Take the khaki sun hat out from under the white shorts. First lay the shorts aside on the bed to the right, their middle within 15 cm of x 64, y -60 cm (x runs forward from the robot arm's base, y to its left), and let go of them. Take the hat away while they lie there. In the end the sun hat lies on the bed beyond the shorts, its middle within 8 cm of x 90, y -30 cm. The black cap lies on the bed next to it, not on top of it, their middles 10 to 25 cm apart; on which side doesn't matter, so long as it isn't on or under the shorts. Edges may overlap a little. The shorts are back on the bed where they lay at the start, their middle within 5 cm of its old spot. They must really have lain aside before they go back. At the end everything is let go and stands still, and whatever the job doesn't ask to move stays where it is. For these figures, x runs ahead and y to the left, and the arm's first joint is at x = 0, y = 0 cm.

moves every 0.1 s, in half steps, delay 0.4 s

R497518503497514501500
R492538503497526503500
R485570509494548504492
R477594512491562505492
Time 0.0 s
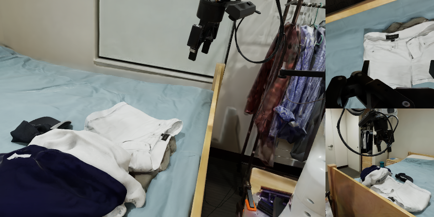C524 R535538429494598520446514417089e625467333

R473612516489574504488
R469620519489580506495
R469622521489584506490
R469622521489586506494
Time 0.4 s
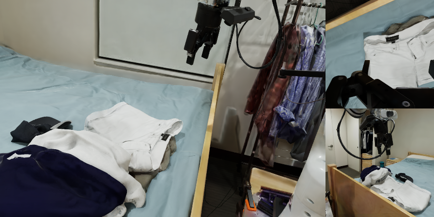C524 R534544429496598518436511424084e623466334

R470622522489586506490
R469620521489586506494
R469620521489586506490
R469620521489586506494
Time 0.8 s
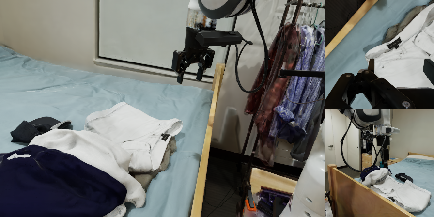C524 R531561430500599513412506454073e613464339

R469616521489582506491
R469610521489578506500
R473586521491564505495
R474566519494552504500
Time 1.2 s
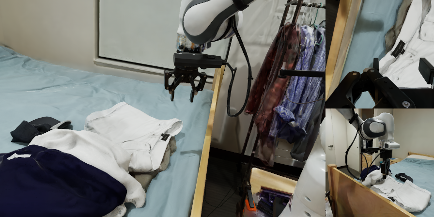C524 R527579432502600507400502494061e601463348

R478536519497534503500
R483514514498520504500
R485502513499510502500
R489496510499506502500
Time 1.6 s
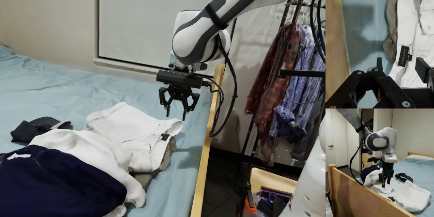C524 R525596433501600501405501532053e591465358

R490496508
R490498507
R493498506
R496500505
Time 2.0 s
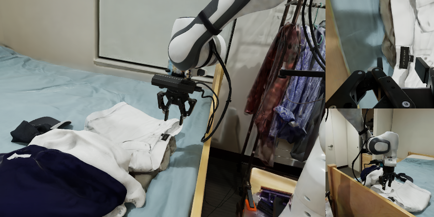C524 R523598434501600500408501538053e588465360

hold
hold
hold
R502500496
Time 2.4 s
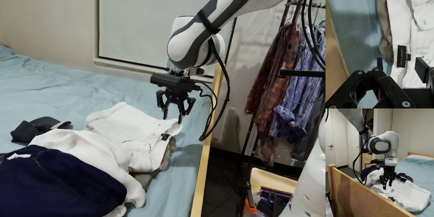C524 R522598435500600500408500540053e588466361

R502498496
R502498496
hold
hold
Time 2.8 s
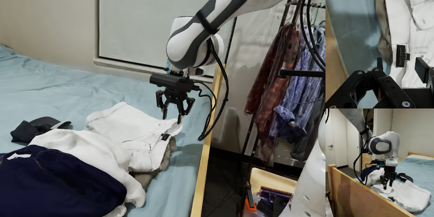C524 R522598435500600500408500540053e587466361

hold
R500530500
R498560499
R497602501
R495634502502496501500
R495632502
R495616502504496502500
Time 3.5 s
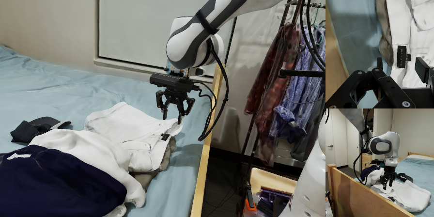C524 R522599435501600499408501540053e586466362

R494588504503496503500
R495564506503496503500
R494536508505494504460
R493518510505494504460
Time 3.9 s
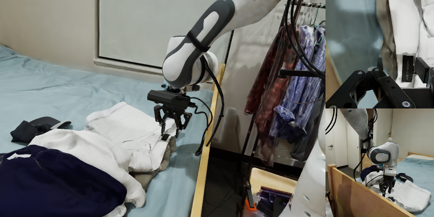C524 R522614434502600498409502541053e579470369

R493506510505494504460
R494502508505494504460
R494502508503494503468
R497504507503494503477
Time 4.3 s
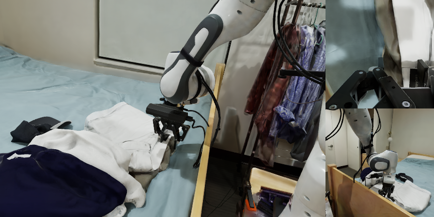C524 R522624434502600498409502541046e573474374

R501504503502496501486
R504506502502498501491
R504504502502498501491
R501504503502498501491
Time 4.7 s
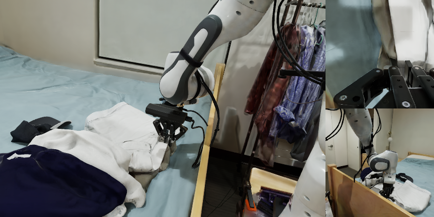C524 R521624434501600499408501540012e573474375

R501502503
hold
hold
hold
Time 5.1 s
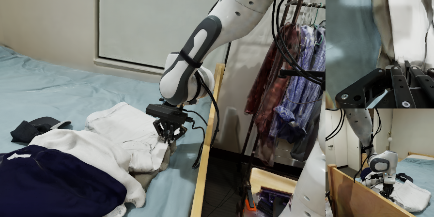C524 R521624435500600499408501539010e573474375

hold
hold
hold
hold
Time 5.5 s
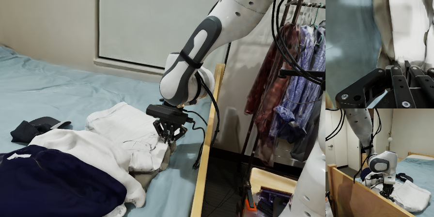C524 R521625435500600500408500538009e573474375

hold
R498470505
R493440510
R491404520
R490372526
R509378559
R530396588
R552434618
R568466636
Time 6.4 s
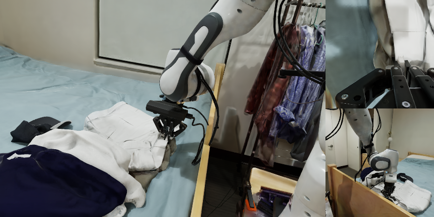C524 R520620437499600501408499539009e574473374

R572488647495502496491
R566498650495502498491
R559504652495500498491
R554506654495500498491
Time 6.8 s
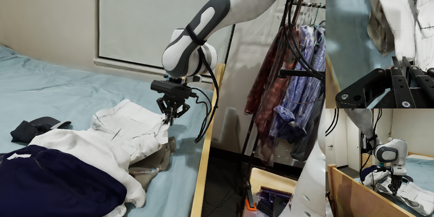C524 R524606451499600502408498538009e579471372

R550508652495500498491
R547512653495500498491
R545520649
R542526646
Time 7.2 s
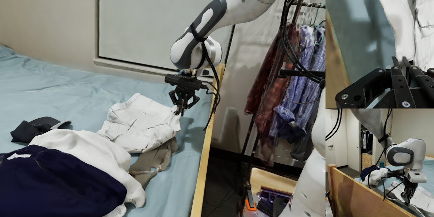C524 R536606472499600502408498538009e578475381

R541532643
R540536641
R537536637
R538536635
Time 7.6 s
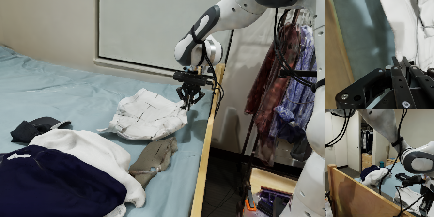C524 R545609493500600502408499538009e577484393

R530532619
R524528603497504503491
R520524588497504503491
R518522578496502505491
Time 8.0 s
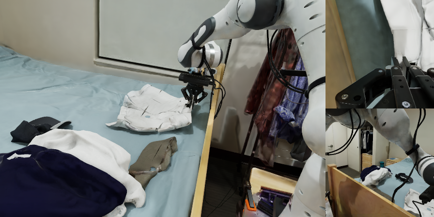C524 R553615512501600502407500538009e576496405

R516518566494502504491
R515514559496502505491
R509506543496504505527
R502500529496504505527
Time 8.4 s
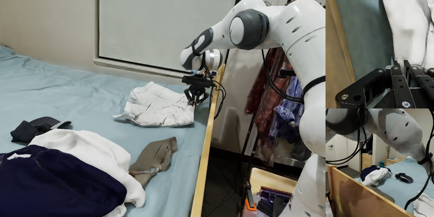C524 R558621525502600502407501538009e578510414

R499494517496504505527
R495488506496504505518
R493486501496504505509
R492486499494504504500
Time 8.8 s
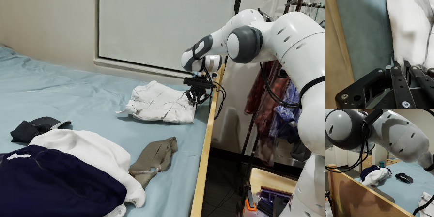C524 R561624532502600502407501537014e579519419

R495488498494504504500
R496492498
hold
hold
